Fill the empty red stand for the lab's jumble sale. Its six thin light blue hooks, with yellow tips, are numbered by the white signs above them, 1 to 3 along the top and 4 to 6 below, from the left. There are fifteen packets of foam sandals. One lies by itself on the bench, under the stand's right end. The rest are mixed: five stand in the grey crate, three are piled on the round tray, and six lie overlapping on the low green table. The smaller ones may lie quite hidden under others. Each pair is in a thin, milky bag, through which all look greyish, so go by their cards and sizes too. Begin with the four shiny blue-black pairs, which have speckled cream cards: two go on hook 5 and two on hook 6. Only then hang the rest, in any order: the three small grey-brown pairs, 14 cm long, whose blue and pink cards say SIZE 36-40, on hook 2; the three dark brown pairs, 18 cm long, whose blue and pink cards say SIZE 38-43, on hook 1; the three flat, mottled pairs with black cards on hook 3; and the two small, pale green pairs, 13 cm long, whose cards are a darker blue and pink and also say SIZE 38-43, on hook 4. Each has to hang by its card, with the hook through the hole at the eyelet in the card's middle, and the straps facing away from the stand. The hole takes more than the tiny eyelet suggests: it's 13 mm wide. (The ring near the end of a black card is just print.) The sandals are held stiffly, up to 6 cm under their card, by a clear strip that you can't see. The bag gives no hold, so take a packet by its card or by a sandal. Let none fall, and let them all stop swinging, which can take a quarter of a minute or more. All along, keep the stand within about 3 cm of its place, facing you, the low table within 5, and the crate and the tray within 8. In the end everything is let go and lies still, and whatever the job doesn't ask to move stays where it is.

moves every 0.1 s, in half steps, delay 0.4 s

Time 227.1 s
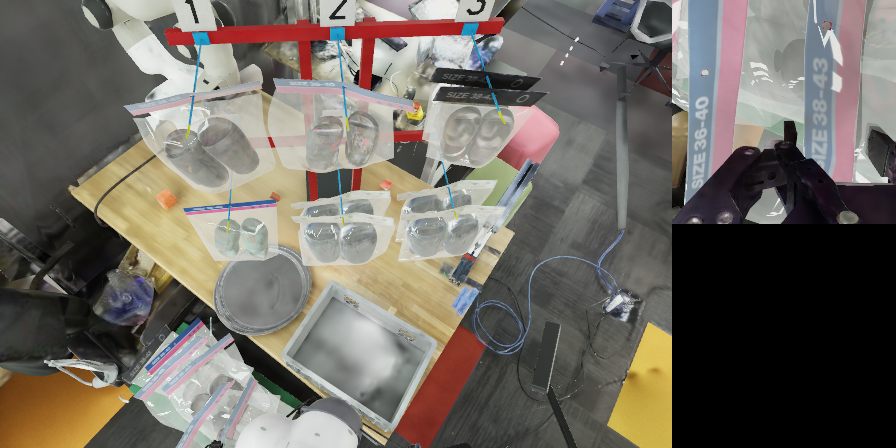C560 R419863268458573553580558483054e496712254

R500504506
R501504506
R501504506
R501504506
R501504506
R501504506
R501504506
R501504506
R501502506
R503500503
R503500503500500500460
R503500503500500500460
R501500506500500500460
R498498507500500500460
R498498507500500500460
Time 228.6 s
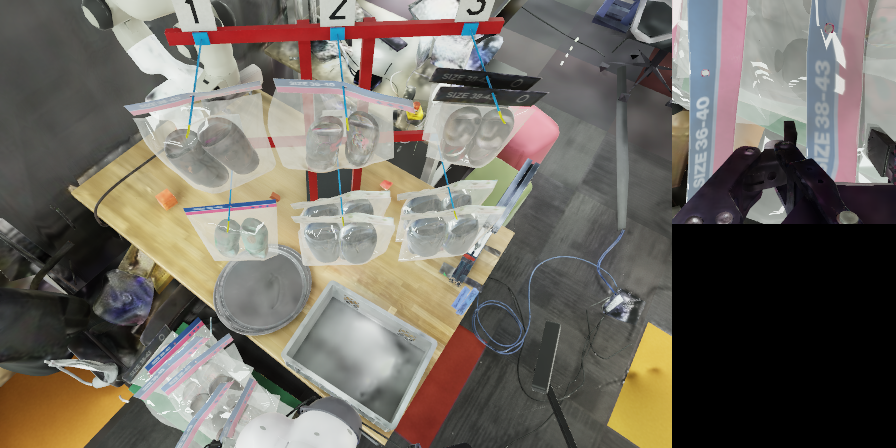C560 R420863268458573553580558483051e496712254

R499498504500500500460
hold
hold
hold
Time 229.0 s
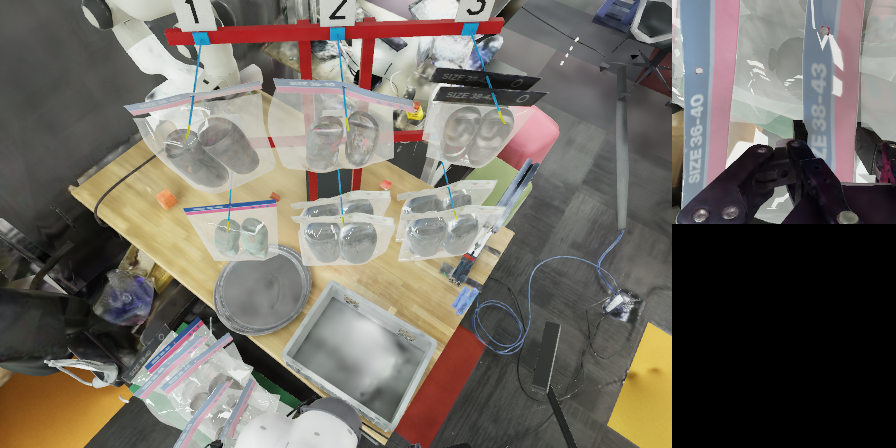C560 R420863268458574553580558483041e496712254

hold
R500482500
R500464500
R500438500
R503426495
R505426495
R503432495
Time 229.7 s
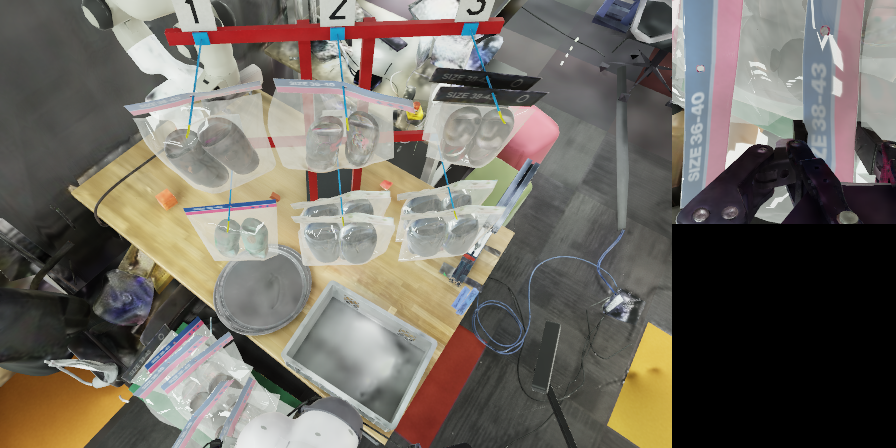C560 R419860269458573553580558483041e498709252

R503452495
R503468495
R505488495
R503496495
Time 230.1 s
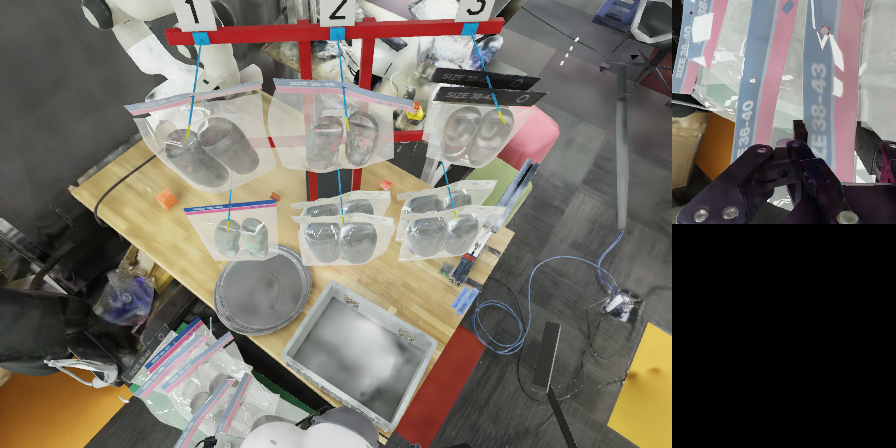C560 R419845270458573553579558483041e504700247

R502500493
R502500493
R503500495
R501500496
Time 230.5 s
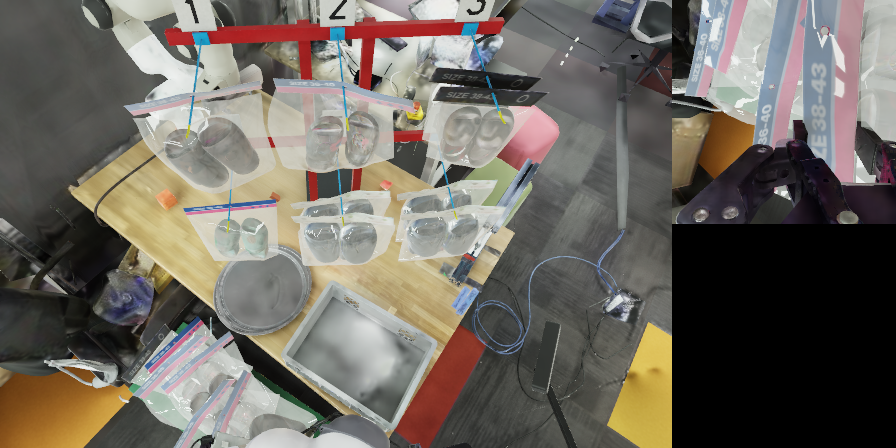C560 R419841270458573553580558483041e507696244

hold
hold
hold
hold
hold
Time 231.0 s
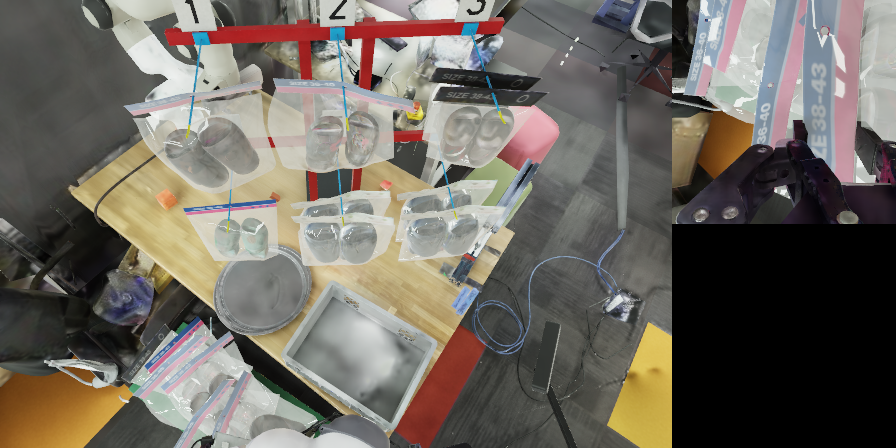C560 R419841269458574553580558483041e507696244

hold
R496484516504502501490
R492466533507502502490
R486438557509504504490
R483424570510506506490
R481410579514508505490
R482408577514508505490
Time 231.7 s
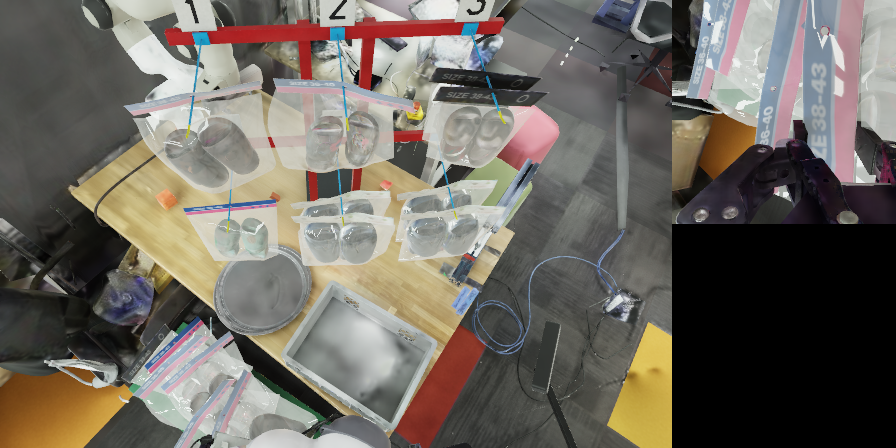C560 R419838272458572556579559484041e508695243

R483406572514510505490
R484408568512510505490
R485408562512510507490
R486404559512510507490
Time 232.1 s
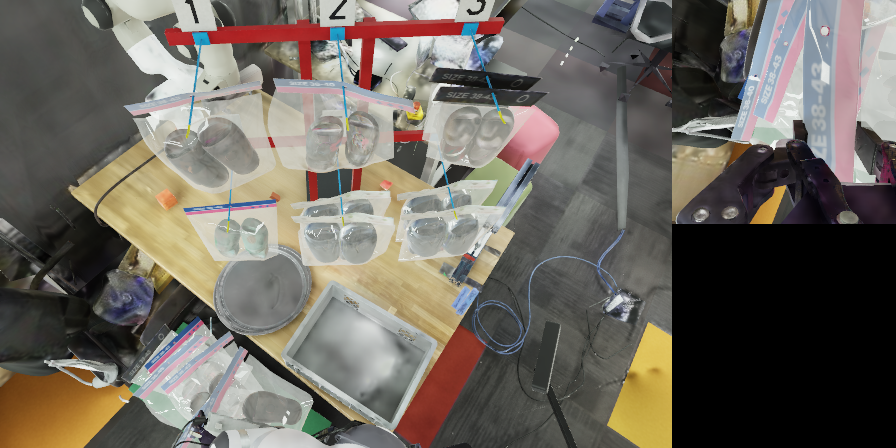C560 R415820288459564565576564485041e514690239

R490400558512512507490
R489396556512512507490
R489390554514512507490
R491386556515514509490
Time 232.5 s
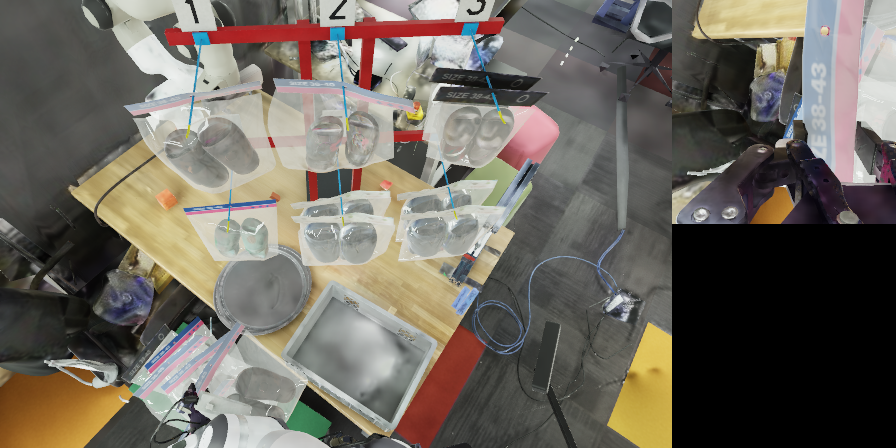C560 R412800302461555574571569486041e519686234

R493376555513516509490
R495372555513516509490
R499368552511516510490
R500368549509516512490
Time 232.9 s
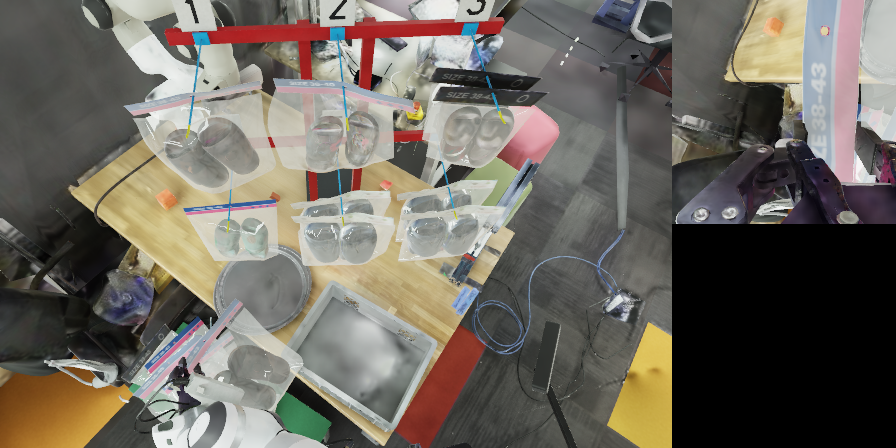C560 R410776314466545582565575486041e524683229

R503366547509514512490
R503366545509514510490
R506368542507512511490
R508366541507512513490
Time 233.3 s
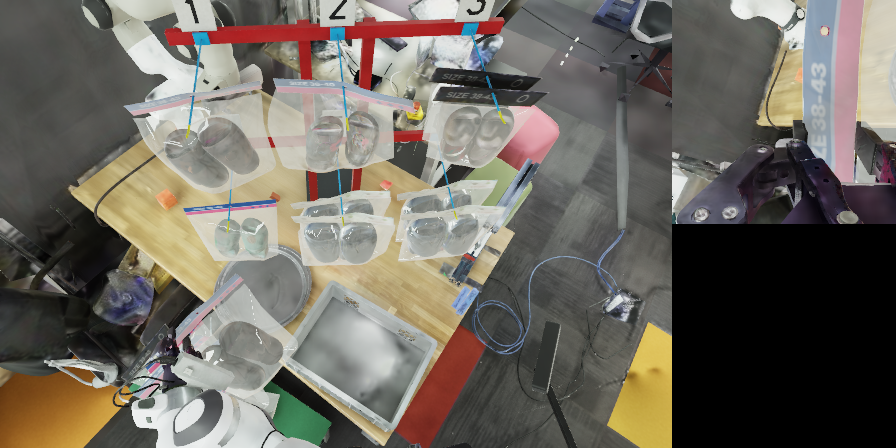C560 R410749324473536589557581485041e527681224

R514362540505512513490
R516364537505510513490
R513364534505508513490
R517364535505508513490
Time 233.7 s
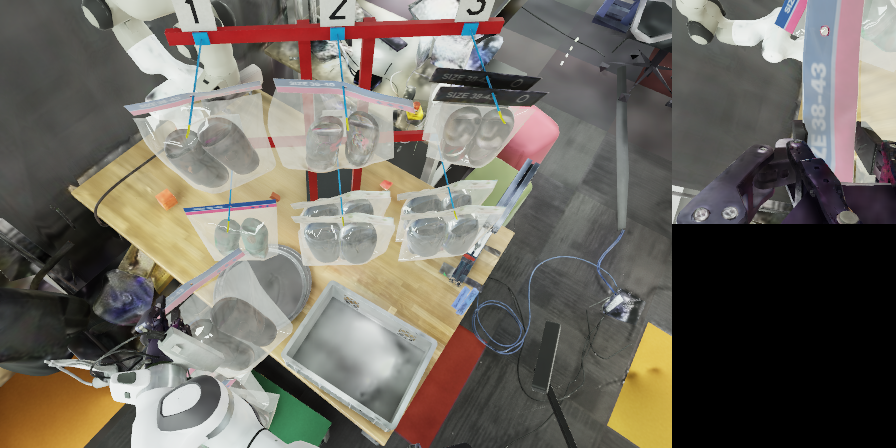C560 R412720333479528594548586485041e530680222

R519366534503506514490
R519364534503504514490
R522368540505502513490
R521368542505502513490
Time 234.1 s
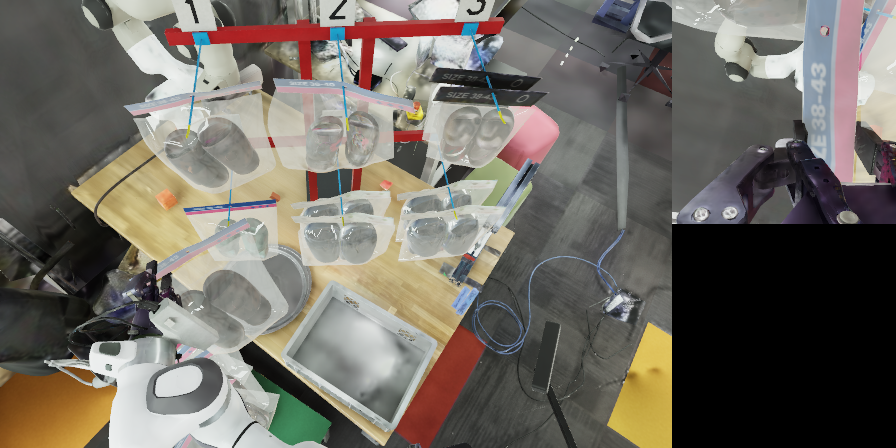C560 R416692340483522596538591486041e531680221

R514390548504500509490
R508412556504500507490
R500460556
R494486551
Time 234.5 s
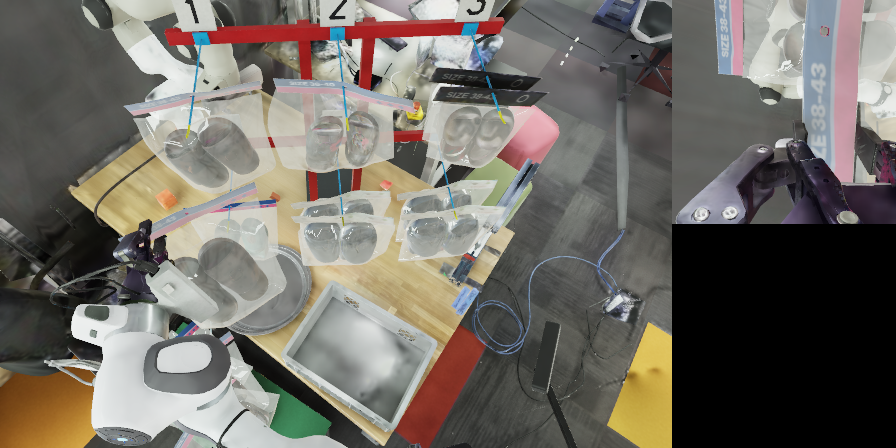C560 R422663347484517597528595488041e530681224

R492500525
R496494509
R498494499
hold
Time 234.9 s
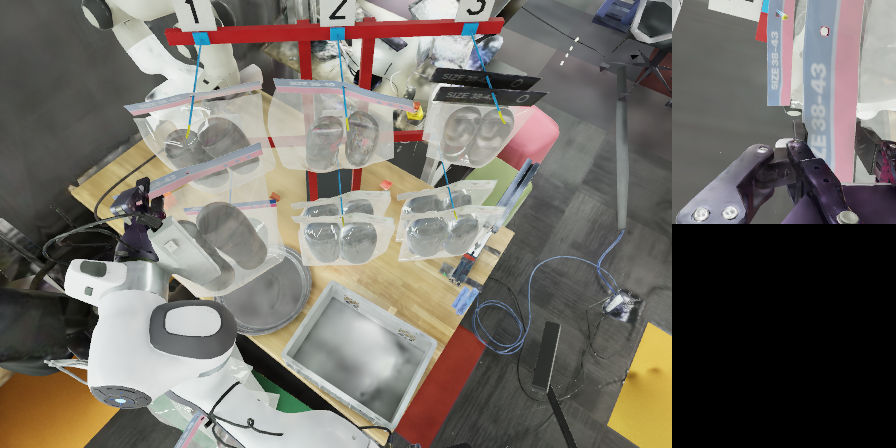C560 R423653357484515598525596489041e527683231

hold
hold
R498486509
R498472517
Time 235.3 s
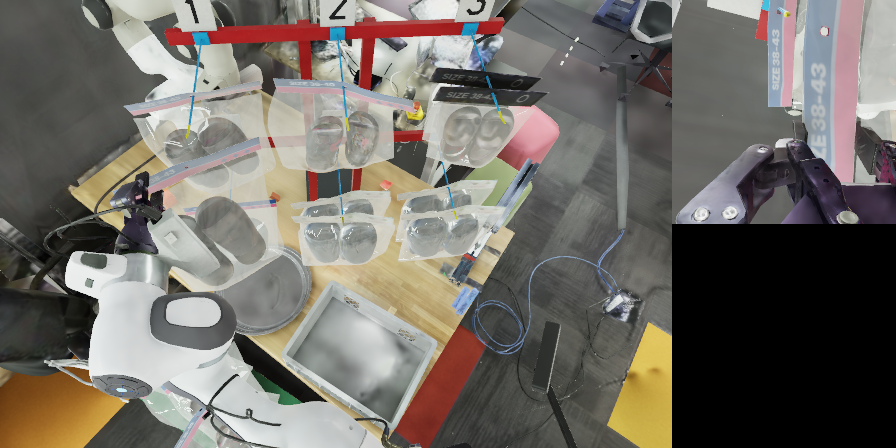C560 R422652358483515597525596490041e525684233

R497466530500500498490
R495472536
R494482534
R495492528
R497498511
hold
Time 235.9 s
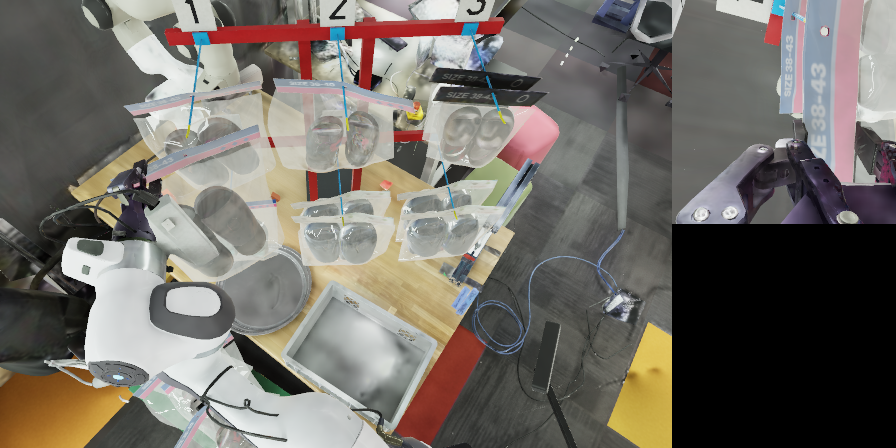C560 R422647363484515598526596490041e522686238

hold
hold
hold
hold
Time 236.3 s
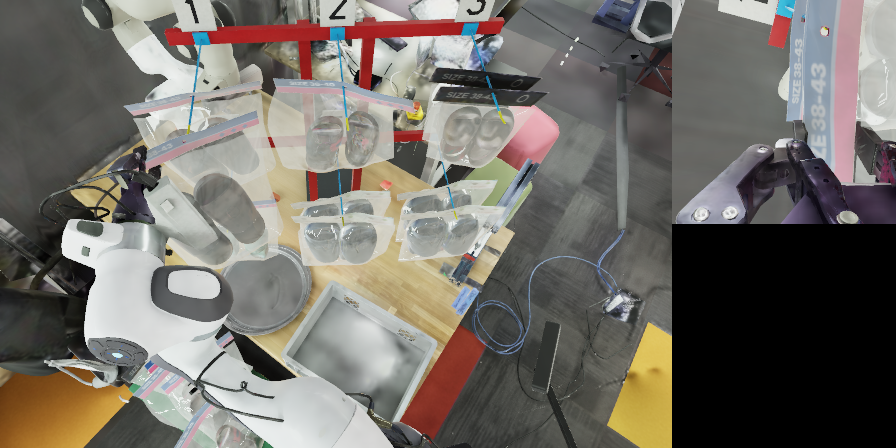C560 R421646367484515598526596490041e519689242

R501500512
R502500524
R498502533
R494504533
R494504526
R496504524
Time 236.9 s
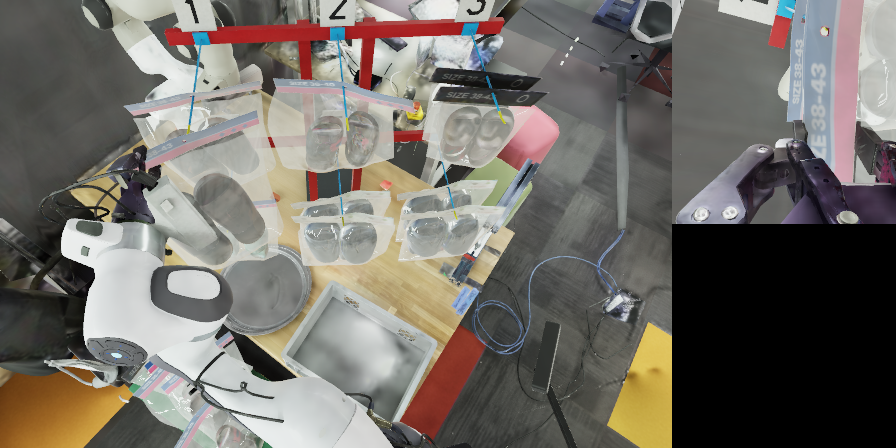C560 R422646369484515598526596489041e519690243

R496502516
R496500507
hold
hold
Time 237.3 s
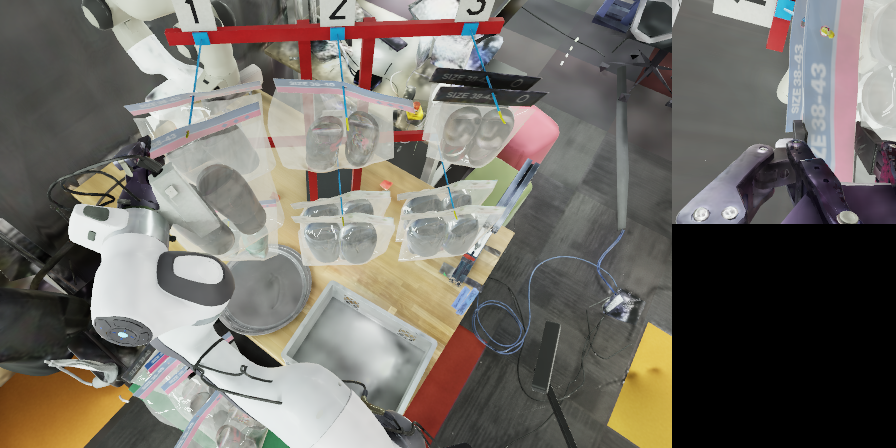C560 R422647374484515598526596489041e516693247

hold
hold
hold
hold
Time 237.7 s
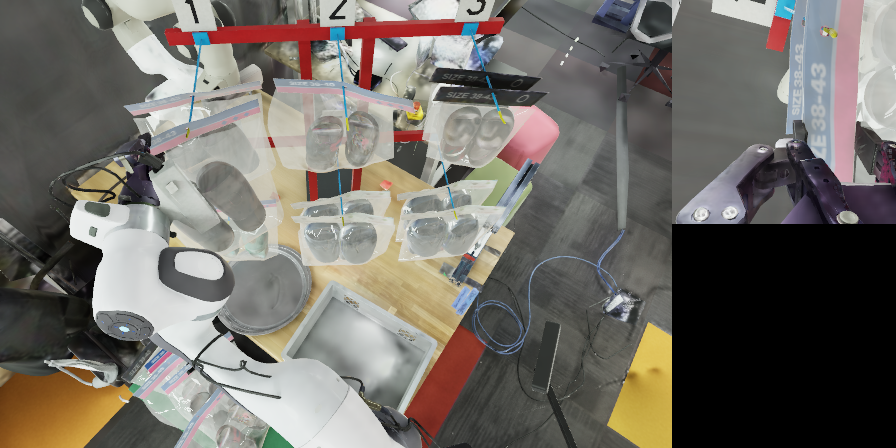C560 R421647375484515598526596489041e515694249

hold
R498500517507500502490
R497500536514500505490
R495502555520500507490
R492502560520500507490
R494496543516500506490
R497494528512500505490
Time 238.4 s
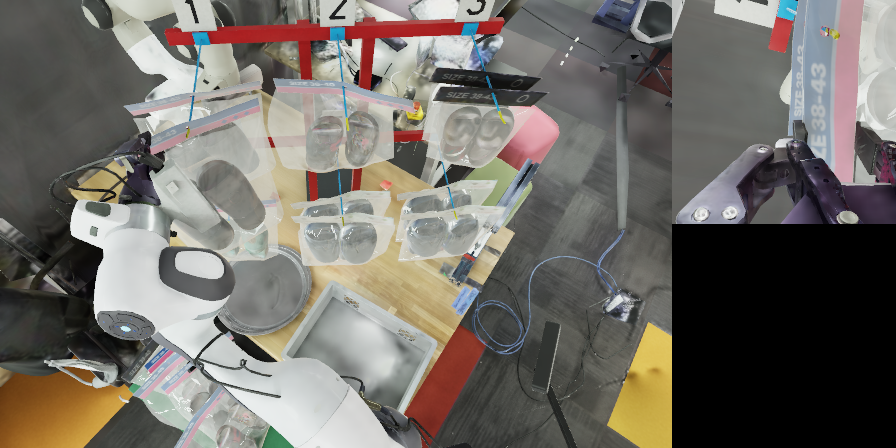C560 R421647378484511598524597494041e514696250

R498494509505500503490
R500496502
hold
hold
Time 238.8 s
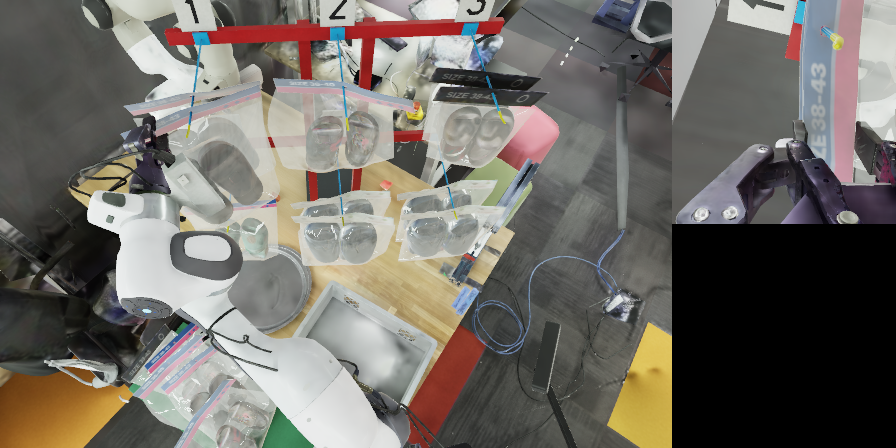C560 R420648388483499599520598504041e511702256

hold
hold
R500502502500502500516
R500502502500500500516
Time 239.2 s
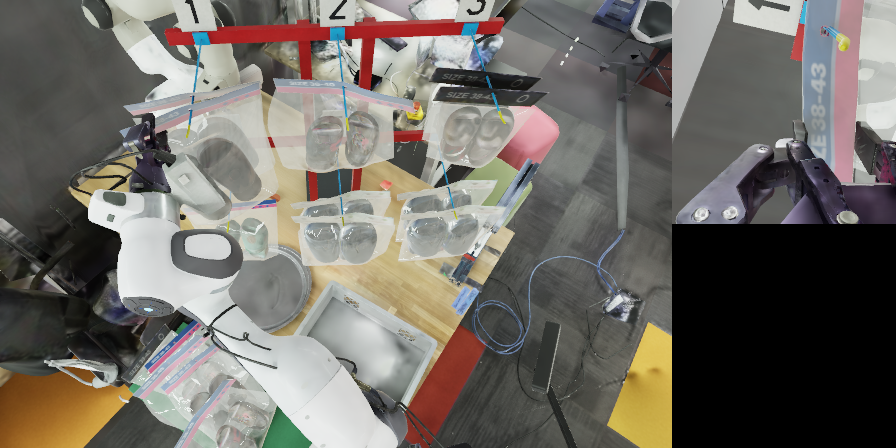C560 R420647388483498599520598505041e510703257

R500500500502500500516
R500500500500500500509
hold
hold
hold
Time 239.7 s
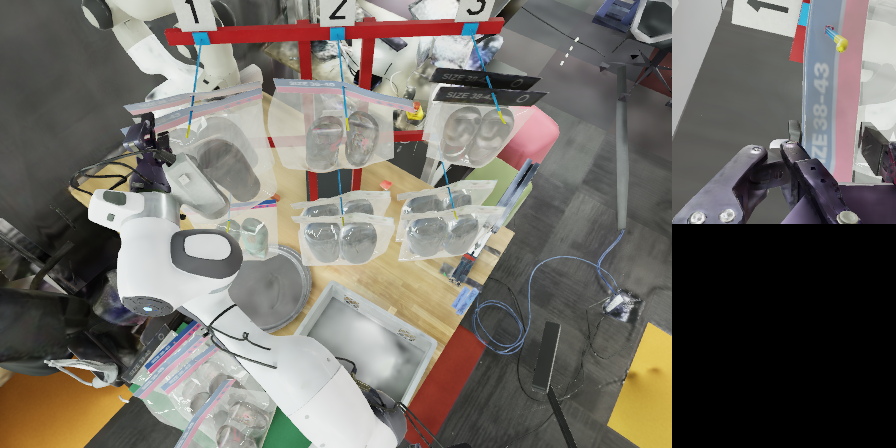C560 R420647388483498599520598506056e510703257

hold
hold
hold
hold
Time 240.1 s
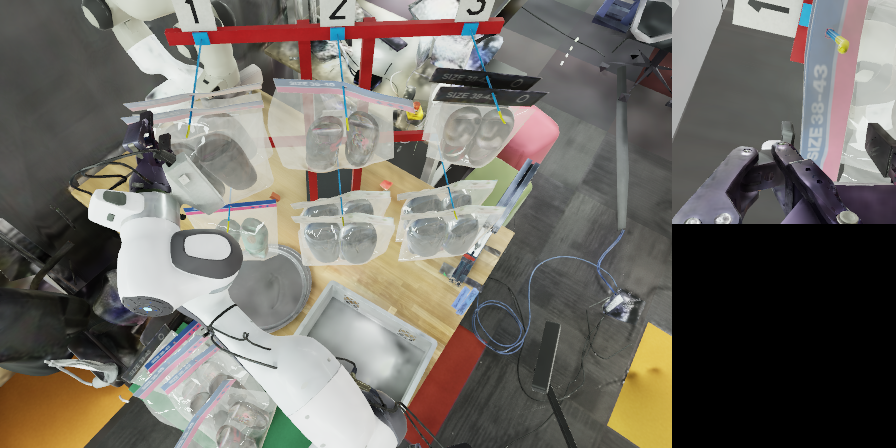C560 R420647388483498599520598505057e510703257

R501500487
R502500475
R506498457
R508498451
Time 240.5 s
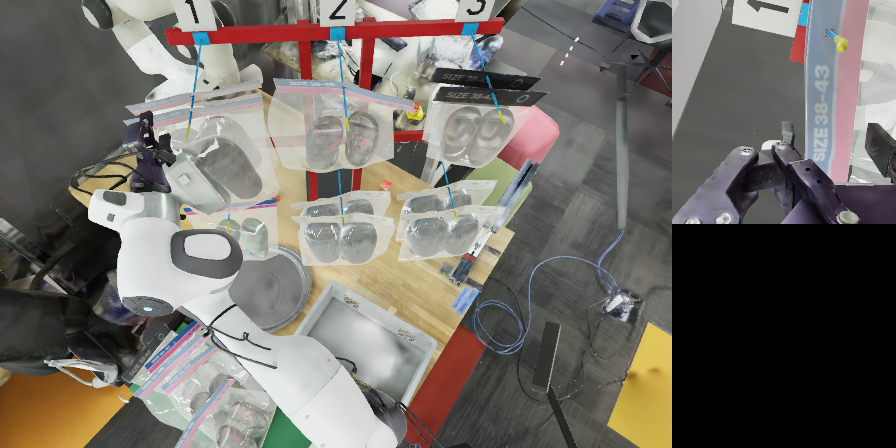C560 R420647388483498599520598505057e511702256

R508504424
R508506399
R502550394499502496500
R494592409498504492500
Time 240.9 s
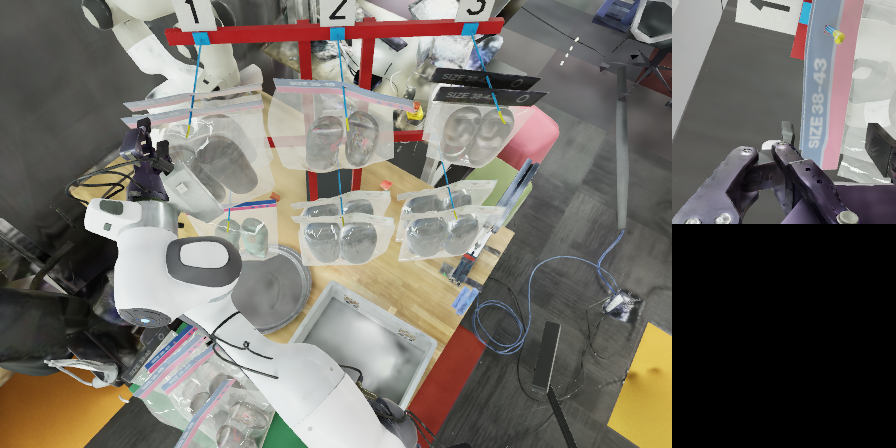C560 R421647381483499599520598505057e516695249

R481630435496500491500
R483626442498500490500
R489622447500498490495
R485626448500498490495
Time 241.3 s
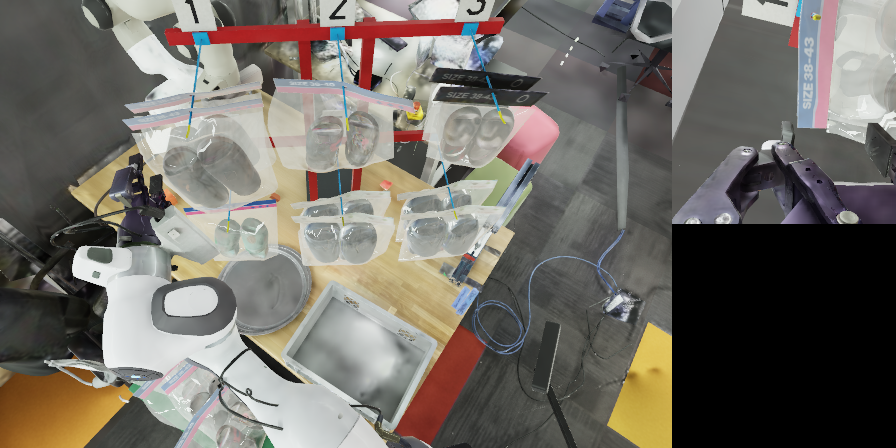C560 R419656361483500599523597504057e524685234

R486626452500496490500
R488624452501496489500
R490624451501492489500
R490626451500492490500
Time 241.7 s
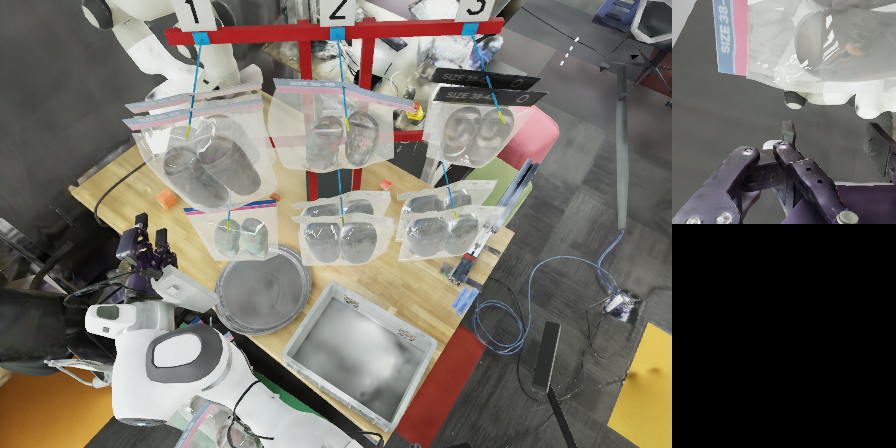C560 R415683350482504598531595502052e528682227

R492622452500490490500
R494622450500490490500
R493624448500488490500
R495624448500486490500
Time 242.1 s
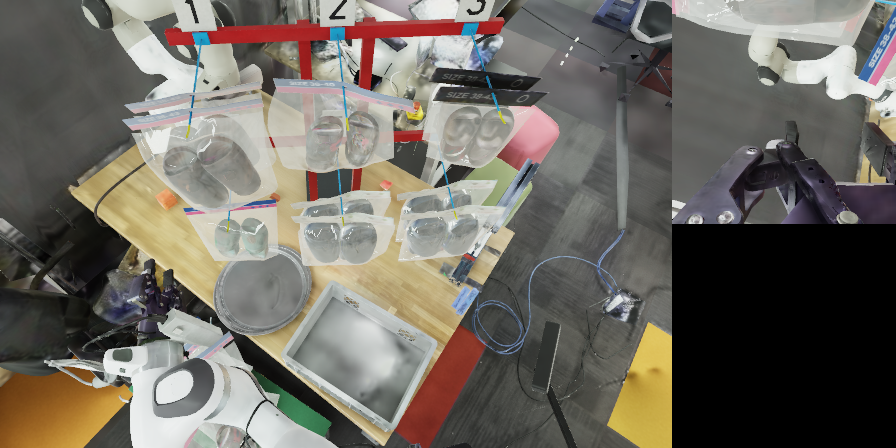C560 R411710340477507597539592503052e528681224

R495624446498484490500
R497622445496484491500
R498616445496484493500
R498614445496484493500
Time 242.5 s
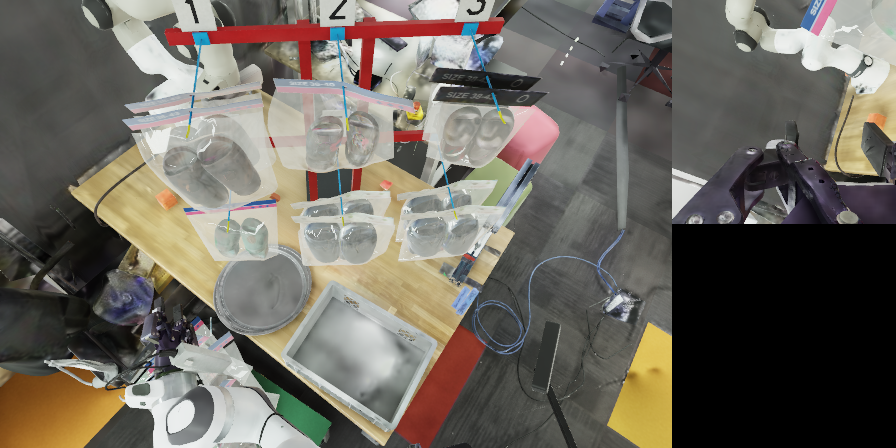C560 R409737329469511594547588505052e527681224

R501606446495486495500
R501596446493486496500
R503590446493486496500
R505592447491486496500
